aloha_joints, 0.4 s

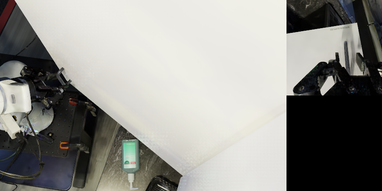R joints 2 -72 -17 -136 18 93 -50, 239 -4 574, 48 50 -72, -72 70 1, 40. Camera 519 -290 1517, -4 28 -96, 99 13 0
[0.041, -1.254, -0.294, -2.366, 0.306, 1.624, -0.875, 0.45]

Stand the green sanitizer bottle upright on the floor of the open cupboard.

[0.042, -1.262, -0.292, -2.368, 0.312, 1.634, -0.875, 0.45]
